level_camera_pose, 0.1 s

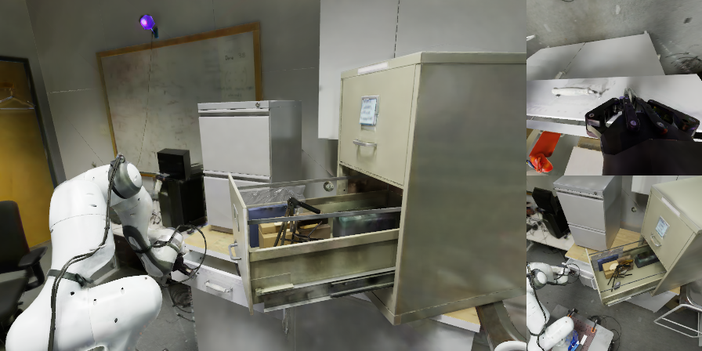R -348 743 1080, 42 82 40, -77 9 64, 1. Camera 662, -1 25 97, 100 3 0
R413686520542582540423509564001

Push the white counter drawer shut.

R420688537544580541423510563000
